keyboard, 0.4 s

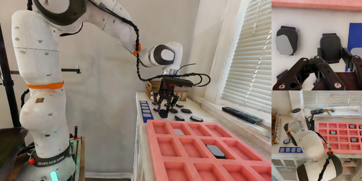R 164 243 533, -9 98 -17, -99 -10 -6, 44. Camera 286, 2 26 97, 100 -7 0

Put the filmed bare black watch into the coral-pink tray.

> f12 k6 e1 j1 x40
